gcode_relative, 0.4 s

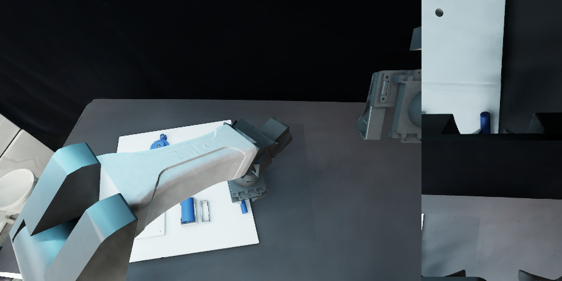R 342 -253 233, 74 -1 -67, -1 -100 1, 73. L 267 -21 32, 18 3 -98, 24 -97 2, 30. Camera 90 9 561, 56 12 -82, 7 -99 -9

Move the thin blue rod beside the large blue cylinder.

T1 G91 G1 X0.0 Y0.0 Z0.0 A0.0 B0.0 C0.0 S73.2
T2 G91 G1 X-1.4 Y-0.8 Z-1.1 A0.0 B0.0 C0.0 S29.8
